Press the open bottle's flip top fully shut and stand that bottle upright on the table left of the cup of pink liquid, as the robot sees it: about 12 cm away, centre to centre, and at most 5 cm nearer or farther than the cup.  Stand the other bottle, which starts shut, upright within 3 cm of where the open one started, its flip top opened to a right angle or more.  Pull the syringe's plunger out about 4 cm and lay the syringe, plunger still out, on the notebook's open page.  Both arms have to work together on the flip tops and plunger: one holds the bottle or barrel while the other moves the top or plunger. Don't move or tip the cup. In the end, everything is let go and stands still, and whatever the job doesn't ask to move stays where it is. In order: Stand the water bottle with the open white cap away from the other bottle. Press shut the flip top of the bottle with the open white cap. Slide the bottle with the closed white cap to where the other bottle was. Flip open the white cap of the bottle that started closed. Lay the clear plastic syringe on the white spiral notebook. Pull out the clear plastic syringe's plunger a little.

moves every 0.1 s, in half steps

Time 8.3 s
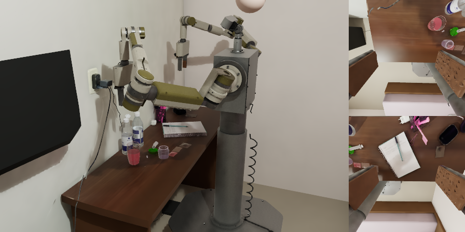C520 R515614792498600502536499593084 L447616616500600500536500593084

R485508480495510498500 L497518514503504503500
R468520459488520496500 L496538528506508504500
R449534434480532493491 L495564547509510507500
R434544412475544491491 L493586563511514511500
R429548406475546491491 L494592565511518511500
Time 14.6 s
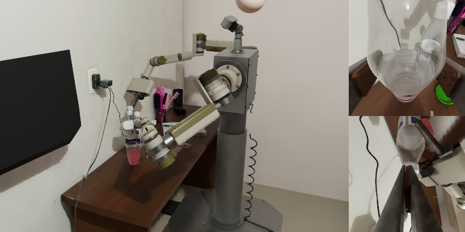C520 R441647691464571439586500450000 L438675687465544583592499539066

R489486468
R489488468
R490492470
R492494469
R495504476
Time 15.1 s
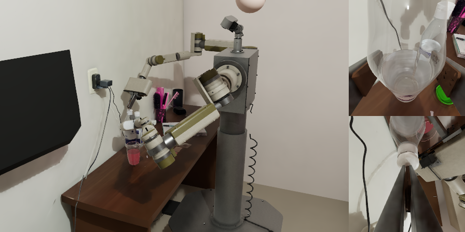C520 R439645684465571439586500450000 L438675687465544583592499539066

R497512482
R498518490
R501518497
R502510499
hold
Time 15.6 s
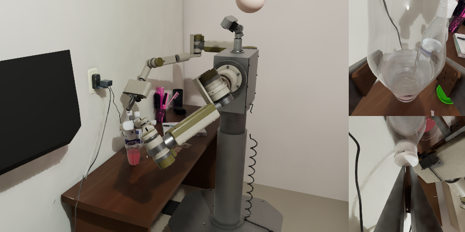C520 R438647681464570439586500450000 L438675686465544582592499540066

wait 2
R506482509
R511464517
R533480543500512500514 L502476506500504500490
R551498566498524501510 L504456509500510500490
R561532576497530499515 L508420519500518500490
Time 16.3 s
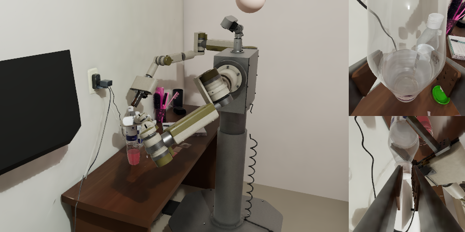C520 R445644689459571442582500442011 L440670689469544584594499535066

R564554578499534498512 L508398520500524500490
R561566576500536500520 L511408500501524497490
R533542545498520501516 L509436485501518497490
R528544547498522501500 L508446477499516498490
R523532534500518500500 L509450479500514500490
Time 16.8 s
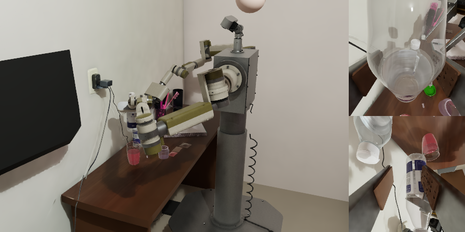C520 R458657706444570455561498421040 L443648687488545589599500513066

R521550541500522500520 L513468443504514498490
R520570565500538504520 L520490401502518499490
R517580562499538503523 L518510380500512496490
R502572547499534503517 L507524380500506500490
R496554532502524504511 L513534383501506497490
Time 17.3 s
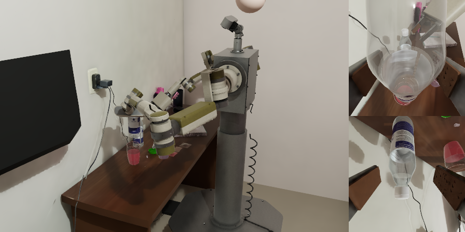C520 R460673721430567475535500406079 L449649662501544590600501499066

R498536516500514500507 L512536387499506498490
R499516507498506501500 L507544389
R500504500 L504552393499502498490
L490574413499500498490
L477588432501494497490
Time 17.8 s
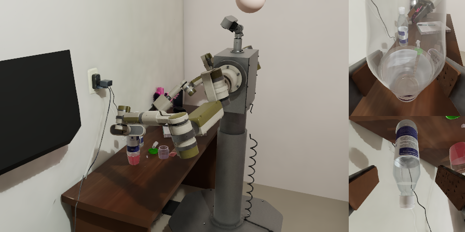C520 R459676722429567477531500405083 L449664635503544590600501497066

L466596471501488497490
L456600503499486498490
L472584511498492496490
L481568508499494498490
L491546506
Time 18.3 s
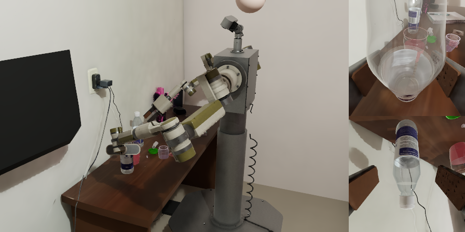C520 R459676722429567477531500405083 L440686634495544589600500505066

L500534500
L503516501
L500506500
hold
hold
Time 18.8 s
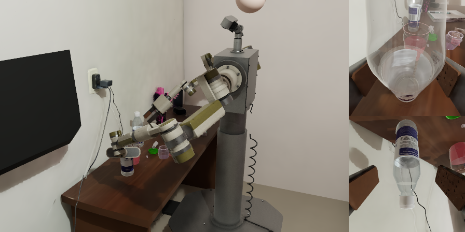C520 R459676722429567477531500405083 L441688635495544590600500505066

hold
hold
R487514495 L500500500500500500520
R473528492 L500500500500500500520
R461540488 L502488478500500500513
R453548485 L503476455
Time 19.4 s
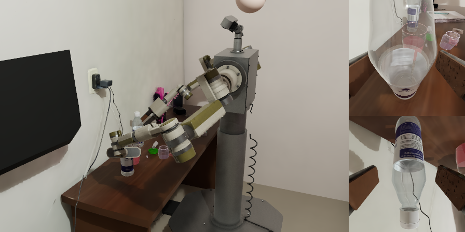C520 R453683721429567478530500405083 L441687632496544590600500505085

R453550485 L500444452489508500500
R454546482 L498412458479516502500
R463536485 L494398474470520506500
R478524488 L494398490464520506500
R491512493500500500460 L495422498471514508500
